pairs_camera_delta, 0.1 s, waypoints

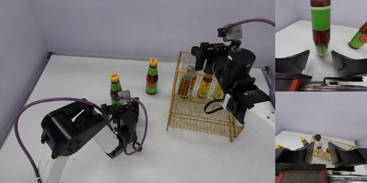R 227 -126 707, -11 -73 67, 99 -9 6, 54. L -83 55 902, -28 -69 66, 96 -20 20, 83. Camera 777, 0 -64 -77

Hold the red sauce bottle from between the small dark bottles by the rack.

R: position x=+0 y=+0 z=+0 rotation rx=+0.6 ry=-0.3 rz=-0.4 grip=+1 | L: position x=-2 y=-12 z=+13 rotation rx=-0.1 ry=+1.4 rz=+0.5 grip=+1
